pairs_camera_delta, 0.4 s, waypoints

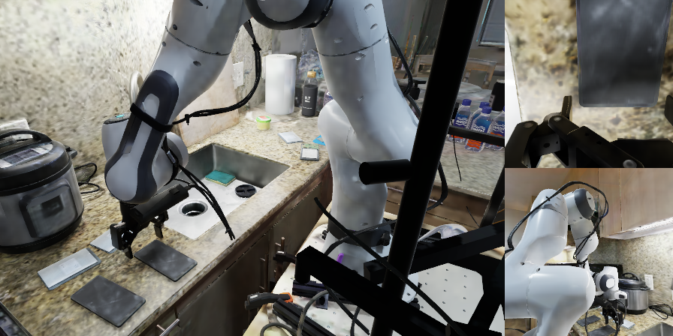R -270 199 839, 0 88 47, -58 38 -72, 89. Camera 577, 0 -88 -47

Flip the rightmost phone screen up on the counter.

position x=-2 y=+1 z=+1 rotation rx=+0.2 ry=+0.6 rz=-0.2 grip=-1
